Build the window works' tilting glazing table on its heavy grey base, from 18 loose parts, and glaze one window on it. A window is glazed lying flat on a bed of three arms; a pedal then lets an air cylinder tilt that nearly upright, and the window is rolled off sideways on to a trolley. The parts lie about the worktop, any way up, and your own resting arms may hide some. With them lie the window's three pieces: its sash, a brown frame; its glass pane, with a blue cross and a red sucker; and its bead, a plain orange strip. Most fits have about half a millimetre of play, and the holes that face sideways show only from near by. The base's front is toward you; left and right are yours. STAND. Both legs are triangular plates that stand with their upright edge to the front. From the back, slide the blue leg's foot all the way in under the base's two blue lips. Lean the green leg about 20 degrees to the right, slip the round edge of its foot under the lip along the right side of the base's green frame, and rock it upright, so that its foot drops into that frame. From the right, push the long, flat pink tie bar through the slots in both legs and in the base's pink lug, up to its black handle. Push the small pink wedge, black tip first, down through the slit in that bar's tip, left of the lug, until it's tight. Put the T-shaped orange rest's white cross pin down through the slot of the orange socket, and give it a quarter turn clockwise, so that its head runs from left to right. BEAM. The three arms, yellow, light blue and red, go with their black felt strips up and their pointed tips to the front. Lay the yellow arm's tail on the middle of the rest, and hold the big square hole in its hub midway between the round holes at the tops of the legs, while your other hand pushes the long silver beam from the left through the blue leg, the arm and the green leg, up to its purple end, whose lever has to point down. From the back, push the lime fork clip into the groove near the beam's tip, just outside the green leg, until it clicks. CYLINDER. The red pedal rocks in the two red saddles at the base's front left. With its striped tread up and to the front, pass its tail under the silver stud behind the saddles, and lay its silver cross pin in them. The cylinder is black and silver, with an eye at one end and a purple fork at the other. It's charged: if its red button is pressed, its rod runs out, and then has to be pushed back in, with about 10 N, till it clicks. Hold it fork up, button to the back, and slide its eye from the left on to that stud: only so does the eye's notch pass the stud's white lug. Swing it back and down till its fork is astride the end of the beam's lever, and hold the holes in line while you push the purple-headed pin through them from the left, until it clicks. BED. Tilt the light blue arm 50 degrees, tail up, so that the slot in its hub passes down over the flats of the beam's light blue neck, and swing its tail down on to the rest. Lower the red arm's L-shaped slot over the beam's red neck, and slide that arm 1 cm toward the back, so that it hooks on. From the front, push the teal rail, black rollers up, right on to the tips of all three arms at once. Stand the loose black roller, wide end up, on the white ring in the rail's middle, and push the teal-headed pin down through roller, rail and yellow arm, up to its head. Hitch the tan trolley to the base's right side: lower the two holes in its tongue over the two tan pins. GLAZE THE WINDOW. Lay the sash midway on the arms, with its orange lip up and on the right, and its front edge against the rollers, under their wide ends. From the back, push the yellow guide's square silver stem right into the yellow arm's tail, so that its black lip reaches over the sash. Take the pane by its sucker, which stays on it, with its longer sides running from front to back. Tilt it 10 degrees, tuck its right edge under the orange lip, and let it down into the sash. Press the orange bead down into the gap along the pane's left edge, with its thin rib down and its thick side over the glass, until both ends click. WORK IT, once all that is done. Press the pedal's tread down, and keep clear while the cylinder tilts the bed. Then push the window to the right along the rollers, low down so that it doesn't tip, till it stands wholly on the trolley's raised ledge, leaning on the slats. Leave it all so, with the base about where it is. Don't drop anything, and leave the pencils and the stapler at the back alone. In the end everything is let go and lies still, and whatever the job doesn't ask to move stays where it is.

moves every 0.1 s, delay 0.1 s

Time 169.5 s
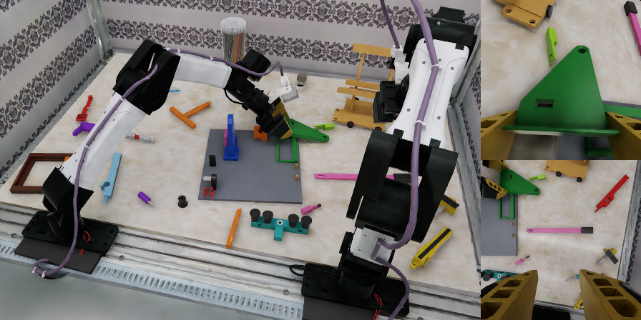C543 R566624416503588547600500494041 L526680475575565487501479402084

R485502538512510507500 L499465500
R482503537512511510500 L499458502501498496490
R480500538513511511500 L499451504502497492490
R479500535513510511500 L499447506503496490490
